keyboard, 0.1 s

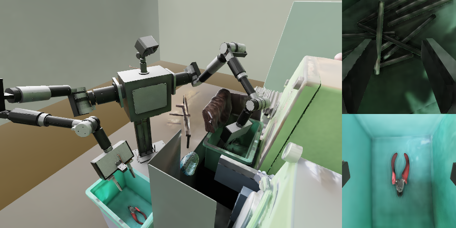R -192 650 431, 39 88 -29, -60 0 -80, 69. L 318 660 670, -10 98 19, 87 0 49, 29. Base. Head 24 39. Camera 930, 0 56 83, 100 0 0

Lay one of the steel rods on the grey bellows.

L> a5 f12 s3 k1 x8
